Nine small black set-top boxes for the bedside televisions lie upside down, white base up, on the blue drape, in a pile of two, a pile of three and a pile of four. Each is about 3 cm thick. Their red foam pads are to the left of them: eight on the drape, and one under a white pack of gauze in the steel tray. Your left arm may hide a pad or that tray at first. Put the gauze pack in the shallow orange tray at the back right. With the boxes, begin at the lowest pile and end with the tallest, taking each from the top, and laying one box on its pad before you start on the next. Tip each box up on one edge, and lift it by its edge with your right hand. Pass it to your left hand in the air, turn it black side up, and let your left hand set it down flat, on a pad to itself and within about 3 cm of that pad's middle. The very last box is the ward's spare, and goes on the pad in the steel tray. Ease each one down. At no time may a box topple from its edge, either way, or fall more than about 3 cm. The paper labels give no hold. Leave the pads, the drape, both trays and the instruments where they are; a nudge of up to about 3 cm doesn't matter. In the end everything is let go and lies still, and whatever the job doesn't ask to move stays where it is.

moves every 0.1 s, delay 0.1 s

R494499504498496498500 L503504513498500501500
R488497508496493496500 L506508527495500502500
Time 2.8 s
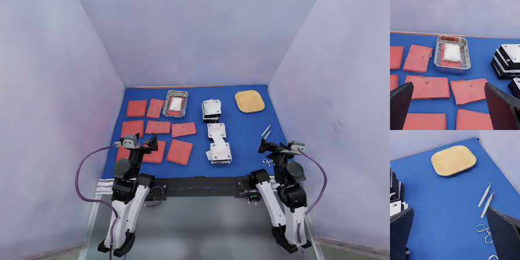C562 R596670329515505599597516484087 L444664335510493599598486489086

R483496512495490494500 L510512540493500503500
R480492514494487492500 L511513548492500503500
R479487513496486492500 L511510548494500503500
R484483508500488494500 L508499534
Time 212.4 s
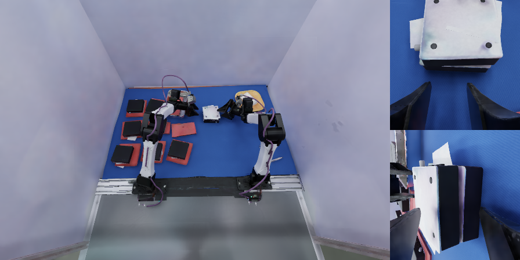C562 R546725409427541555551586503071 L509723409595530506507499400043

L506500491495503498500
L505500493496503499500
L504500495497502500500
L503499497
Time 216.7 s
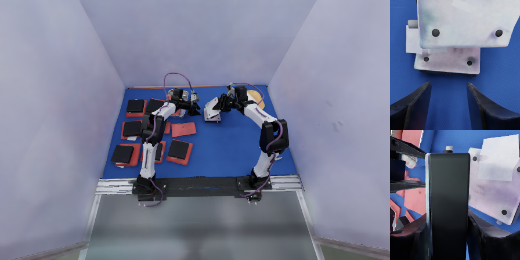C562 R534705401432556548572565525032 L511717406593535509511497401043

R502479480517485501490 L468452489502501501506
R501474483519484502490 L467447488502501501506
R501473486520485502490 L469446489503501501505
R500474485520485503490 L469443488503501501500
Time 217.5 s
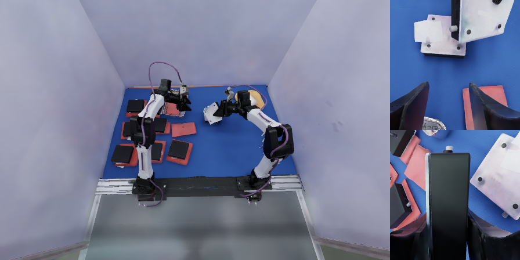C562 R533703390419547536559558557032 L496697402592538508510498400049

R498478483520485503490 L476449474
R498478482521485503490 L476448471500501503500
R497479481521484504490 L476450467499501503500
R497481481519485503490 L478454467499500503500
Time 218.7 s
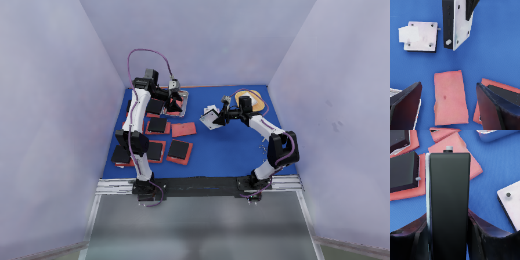C562 R529698375406531516526530592032 L485666378589545505506500400067

R489486476518485505490 L512512457497501508500
R486484477518485505490 L516516470500499507505
R485484479517486505490 L515516485502497506505
R485485480516488504490 L513520492501496505500
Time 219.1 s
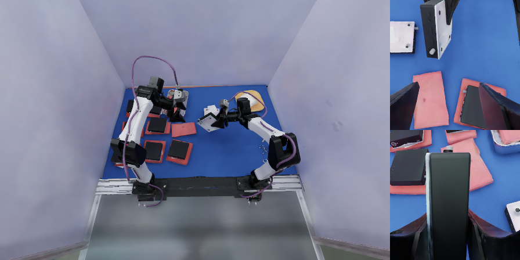C562 R525697369404527507512518598032 L491669364587549499501497400074

R487486482514489504490 L512516497502496504500
R492488486511492504490 L507510500502496503500
R492488489509494504490 L504507501502496503500
R492488491507496503490 L503503502503496502500
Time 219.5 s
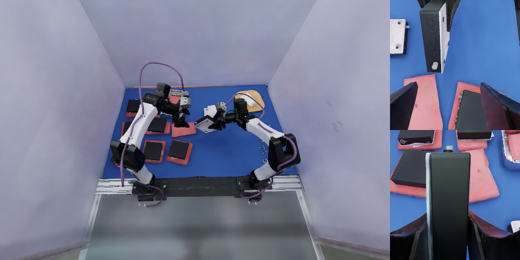C562 R521696366403525500503509600032 L496675362586551499501496400076

R490488491506496503490 L502504500503497502500
R490487491506497503490 L502504499502497502500
R492488493506498503490 L502503499502497502500
R493488494505498502490 L502503500502497503500
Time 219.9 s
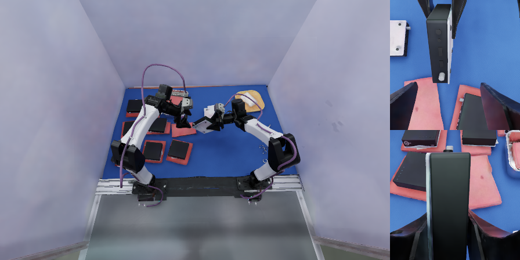C562 R518695364403524497498506600032 L498678362586551500501497400076

R493489495504499502490 L502503499502497503500
R495489496503500501490 L500502499501497503500
R497490498503500501490 L498501499501497502500
R500490500503501501490 L496499500501497502500
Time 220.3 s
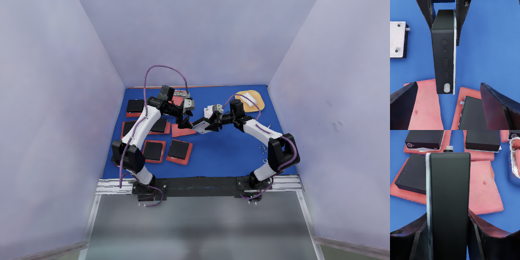C562 R516695362403523495495503600032 L500679362586551500501497400076

R501490501503502501490 L495498499501497502500
R501490501502502501490 L495497499501497502500
R501490501502502501490 L495497499501497502500
R501491500502502501490 L496498499501497502500
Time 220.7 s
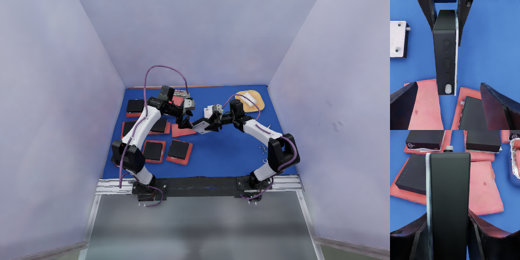C562 R515694362403523495495503600032 L500679362586551501502498400076

R501493501 L497499499
R501497500 L498501500
L499502501
R500504500 L500502501
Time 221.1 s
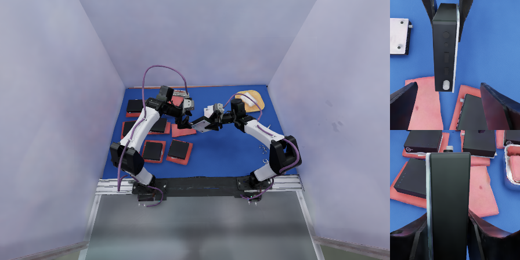C562 R516691362402522497497500600032 L498678362585552503504499400076

R500505499
R500504499
R500504499
R500502500
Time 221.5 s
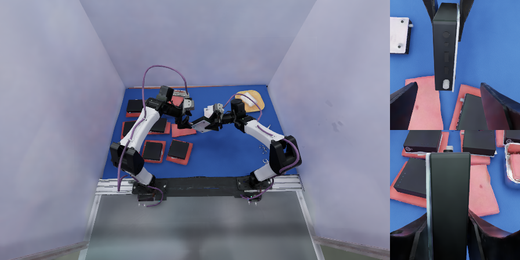C562 R516692362402522497497501600032 L498678362585553503505499400076

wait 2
R492495500502499502490 L505503501502501503500
R483488501505499504490 L509505502504501505500
R476480500507499506490 L513507503507501507492
R472476501508500508490 L515507504508500508492
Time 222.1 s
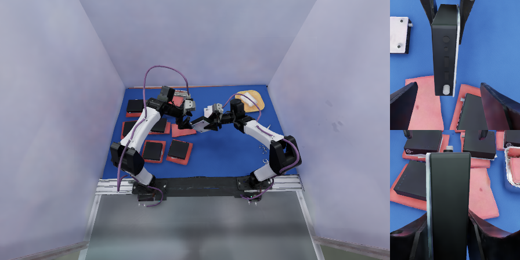C562 R513690362402520496496499600032 L500679361584555503504500400075

R479479503507501507490 L511505507507499506478
R485482505505502506490 L506504507505498505483
R492489505503502504490 L502503508504498503472
R495494505502502502490 L501502507502498502483
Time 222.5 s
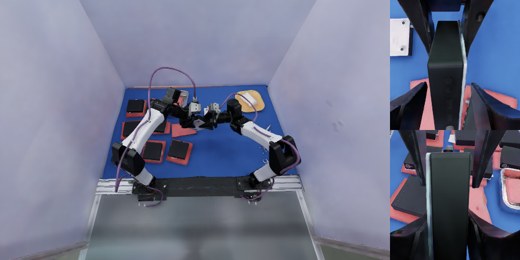C562 R507684361401514496495492600032 L503680361581559506502507400050

R497497504 L502502505502499502472
R497498503 L502502503501499501483
R498498502500500501514 L502501503501499501484
R499498501 L502501503501499501485
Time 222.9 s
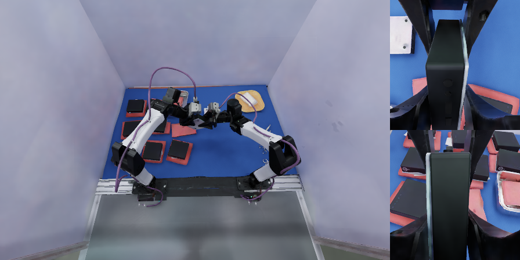C562 R506683362401513498496491600032 L503680362580560507503508400032

R500497501500500501520 L502501503501500501485
R501497501500500500509 L502501502
R510489500500500500521 L494500502
R520480499500500500517 L486500502
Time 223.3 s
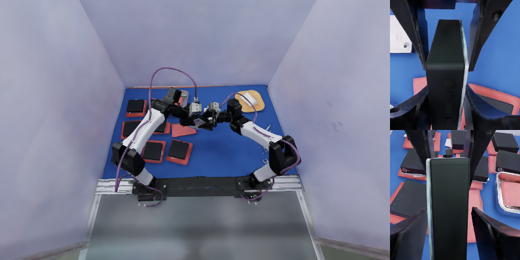C562 R506683362401513498497491600054 L503681362579561508504508400032

R528471497500500500516 L471500501
R534462497501499501505 L458500499
R526467497 L462499496
R518478498495501500495 L473497492504500503490
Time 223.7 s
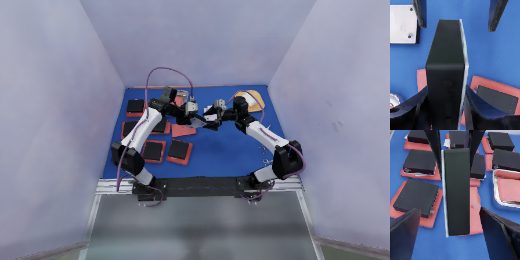C562 R513676362401512500499492600071 L496682365578562511507509401032

R513490499488505499495 L486494489509500507490
R515499506481510498490 L490496493514497512490
R520500513477514498493 L488497503519495515490
R526505522476517498488 L487504514521492518490
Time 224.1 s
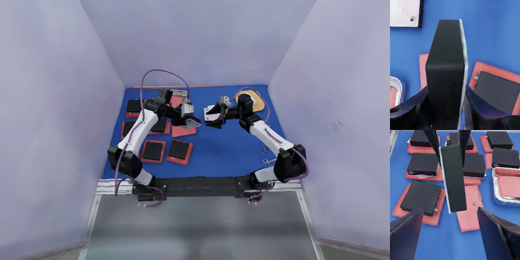C562 R517674362401513503503500600063 L491683364573567516508515401032

R528510526474517498492 L486508523521490519490
R529516530475517498488 L486511529521489519490
R529521533474516498493 L487511532522489518490
R522520528479513498495 L488505527519491514490
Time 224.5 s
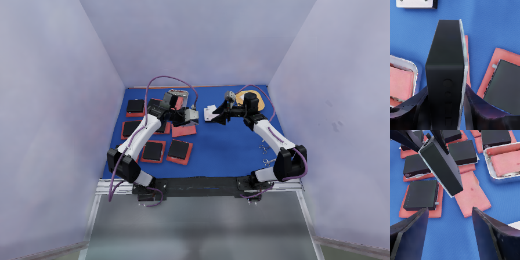C562 R526676369402516515518520596050 L489688368558575531510531406032

R522521529480512498493 L489504527518492513490
R522521530481512498493 L491503528519492513490
R521518530483511498495 L493503526518493512490
R524523532482512498493 L493508525517493513490
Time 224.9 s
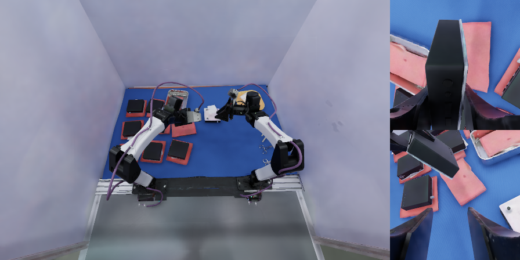C562 R532683377405521523530537588042 L487693373545577545512545412032

R524525531482512498493 L493510526517493514490
R523524530483511499495 L493511525516493514490
R524526532482512499493 L494514523517492515490
R524528532482512499493 L494514522517492515490
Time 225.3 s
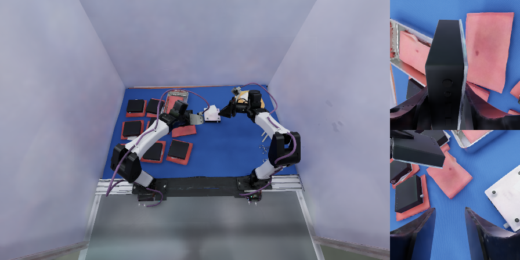C562 R539690385408526530539550577034 L486698378532576557510557418032

R522525530483511499495 L495511521517492513490
R523527531482512498493 L494509519517493513490
R523529531481512498493 L493506517517492512490
R520526528483511498494 L494503514515493510490
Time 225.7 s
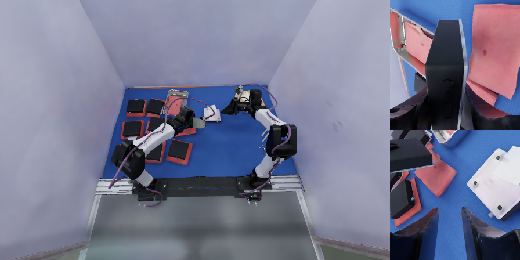C562 R544698394412532535547561564025 L486704380520573566506566425032

R520530528481512499493 L495510514511495507490
R519532526480513499493 L495517514507497504490
R516526523483512499495 L495516512504498503490
R515526521483512498493 L495515510502498502490
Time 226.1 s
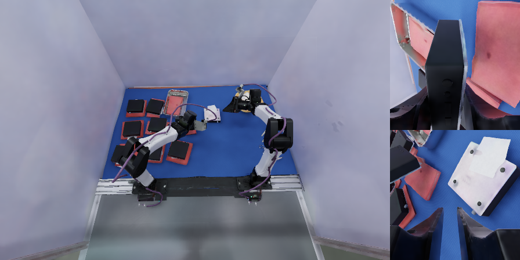C562 R549707401416539538554569548017 L486710382513569571504571430032

R513523518483512498493 L496509509503499501490
R511521518484511498495 L496507508503499501490
R510517513487509499500 L495506507
R508518510487509499500 L495503507
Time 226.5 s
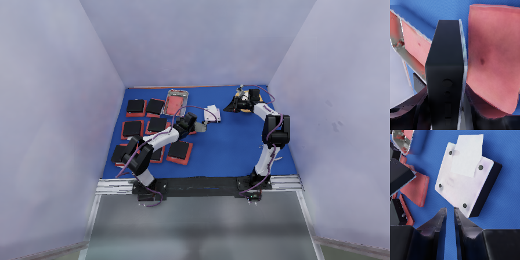C562 R551713406421546540559574533009 L486715383513569571504571430032

R507516509488509499500 L495499507
R506515510488509499500 L494498506
R505514509489508499500 L494498506
R504514508489507499500 L494498505
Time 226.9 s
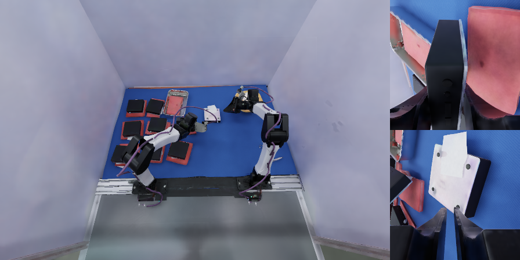C562 R552717408424550541562576521009 L486715383513569571503571430032

R503511506491505499500 L494499504
R501510505491505499491 L495500502
R500511504491506499491 L497501501
R500510504491505499500
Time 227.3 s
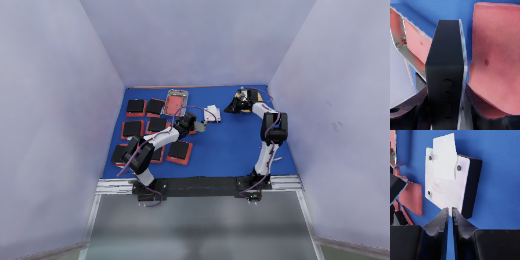C562 R553719409427554541563577513002 L485715384512568572503572431032

R500509503493504499500
R499507503495502500500
R499505502496501500500
R500505502
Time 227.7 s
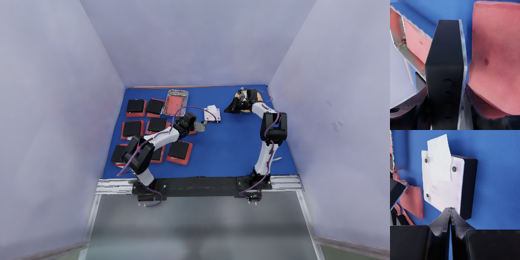C562 R553720409428556542564577507000 L485715384511568572503572431032

R500505502
R500505501
R500503500
hold
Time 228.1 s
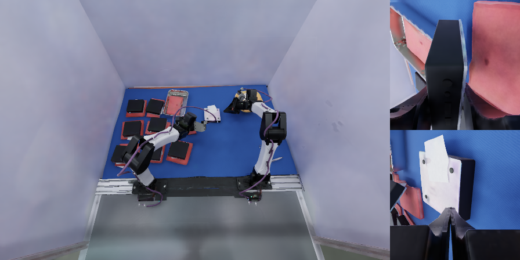C562 R553722410428557541564577505000 L485715384511568572503572431032

hold
hold
hold
hold
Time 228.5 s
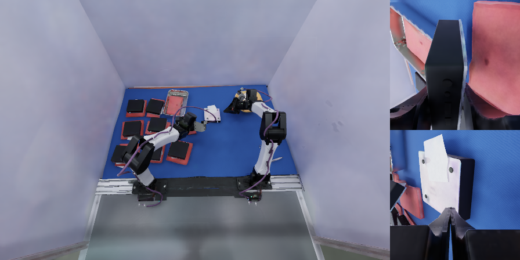C562 R553722410428557540564577504000 L485715384511568572503572431032

hold
L501505497495500499490
L502511495491500498490
L503512492489500498514
L505509489489499497500
L507506486490500496517
L508506483490500496506
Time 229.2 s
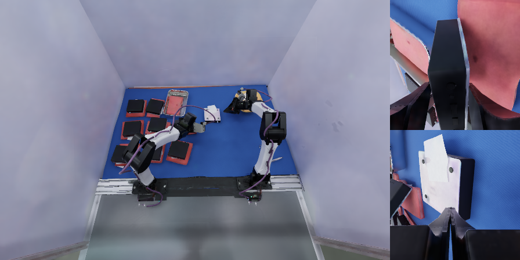C562 R553722410428557540564577504000 L483719382510574567502567426044

L508511478488500496517
L508514474486500496514
L508514473485500496519
L510514472484501496510
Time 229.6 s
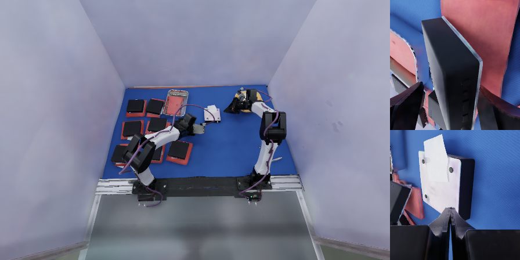C562 R553722410428557540564577504000 L483722379510579561505561421063

L510513473484501497513
L511511474485501497507
L510494479491501497505
L510478483498500497500
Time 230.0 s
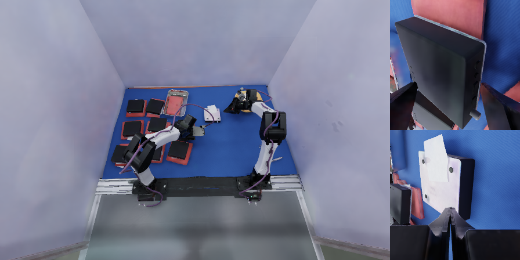C562 R553722410428557540564577504000 L483726373510585551506551414077

L509461485504500497500
L509445486509500497500
L507447489509500497500
L512451502503498492485
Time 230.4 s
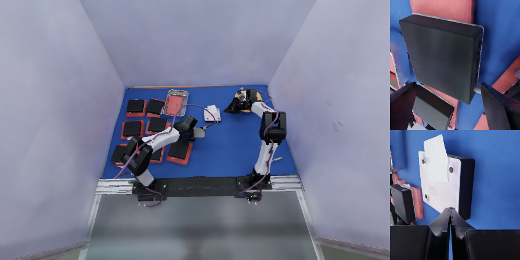C562 R553722410428557540564577504000 L484720369511584553505553415077

L517459512496498487485
L516470512494498488489
L520482517490499484491
L522495517485500482491
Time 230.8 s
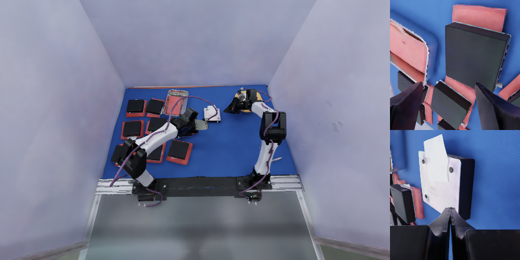C562 R553722410428557540564577504000 L489706375519579558512557418062

L521501512485501484493
R501503500501501500500 L526499516485501481492
R502507501501502500500 L530498516485501478492
R502507501 L528496512487502480494
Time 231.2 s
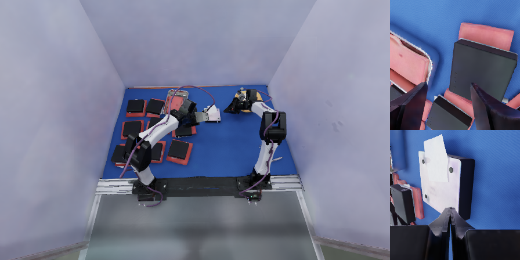C562 R553722410428557541564577505000 L492706383528582550520546414050

R504514500499503500500 L528499517487501478492
R506520499498504500500 L529502517485502476493
R506520499498504500500 L528498514488502480495
R506523498497505500500 L530502518487502478491
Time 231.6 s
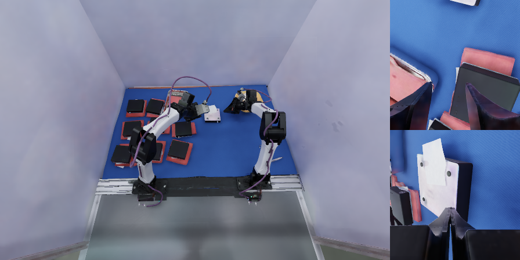C562 R553724410429556542564577506000 L498708391542580543528534410040

R505522500498505500500 L532504518487503476492
R504517501499504500500 L530500515489503478494
R503515501499504500500 L529507518489503477490
R502513500499504500500 L530510517489503477490
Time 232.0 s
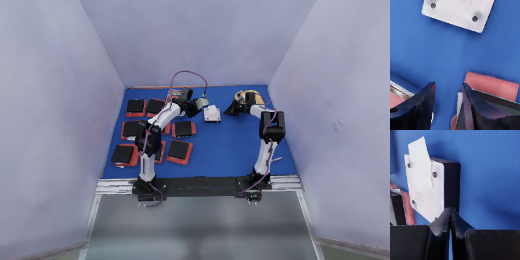C562 R553729410430557543564577504000 L502713399554576536534520408031

R502511499499504501500 L532508518491504477493
R503510499498504501500 L532514517492503479489
R503508499498503501500 L529515511493504482489
R503506499498503500500 L528512509495504483492
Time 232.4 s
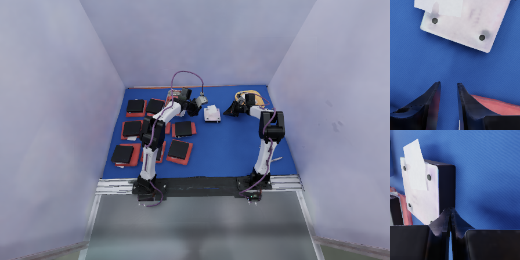C562 R554730411430556544564577503000 L507722405564571530536507407016

R503505498498502500500 L525507508496504485500
R503505498498502500500 L522502507497503486500
R503505498 L518495505498503489500
R502505497 L516494503499503490500
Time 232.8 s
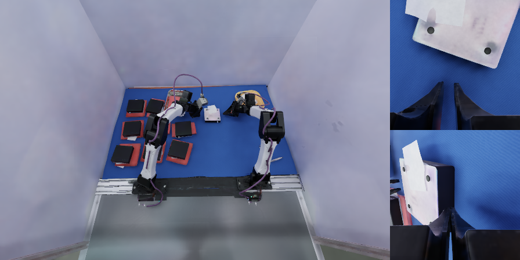C562 R554731411431557545564577503000 L511730407570566527536500407012

R501504497 L515494502499503492500
R501502499 L515496501499503492500
L514499499498503493500
L513501498498503494500
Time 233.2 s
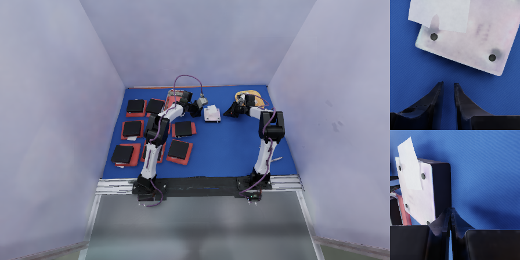C562 R554732410431557544564577500000 L513731409572564528536500407012

L513501496497503494500
L513500496497503494500
L512499494497503495500
L512498494497503495500
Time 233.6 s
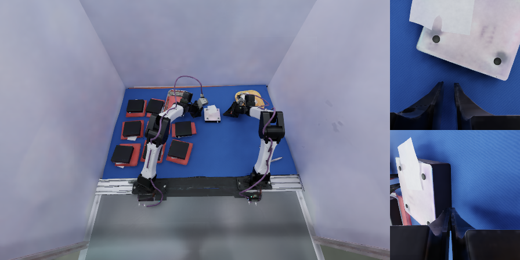C562 R554732410431557544564577501000 L513733410572563529537500407012

L511496493497503495500
L511496492497503495500
L511497492496504496500
L510497491496504496500
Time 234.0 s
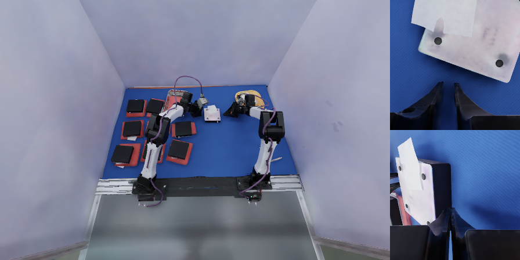C562 R554732410431557544564577501000 L514733410573562529537501407012

L509498492496503496500
L507498494497502497500
L504497496
L502498498
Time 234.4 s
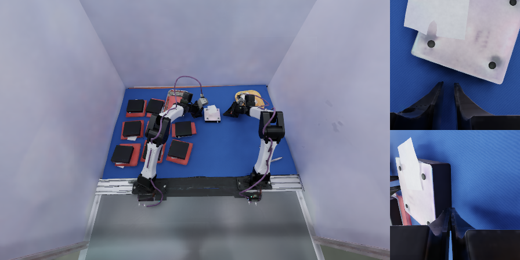C562 R554732410431557544564577501000 L515733409575560526535497406012

L501498499
hold
hold
R494500500 L504497501
